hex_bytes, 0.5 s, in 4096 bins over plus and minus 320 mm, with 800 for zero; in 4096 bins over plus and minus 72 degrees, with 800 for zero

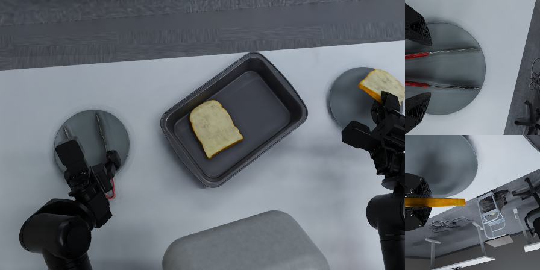R 455 1007 335, 14 53 83, 37 -81 46, 10. L -282 1059 183, -22 82 53, 92 0 39, 76. Camera 1123, 0 97 23, 100 0 0

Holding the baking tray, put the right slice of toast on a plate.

7F076B86B81A7FB80876873F80886A8127FD7EB28F
